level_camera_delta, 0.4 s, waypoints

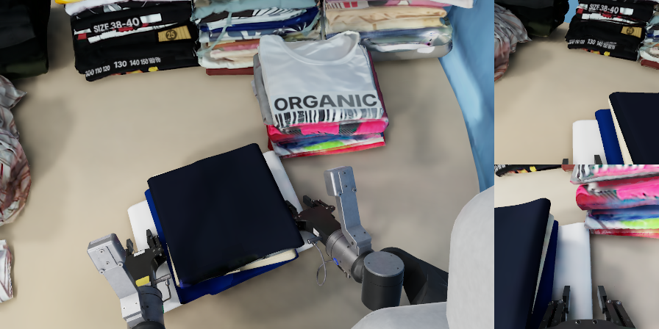R 108 844 384, -41 54 73, 91 22 35, 35. L -200 842 305, -23 46 86, 92 -17 34, 34. Camera 873, 0 87 49, 100 -1 0

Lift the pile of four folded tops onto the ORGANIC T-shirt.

R500503498500500500465 L502506498498500499466
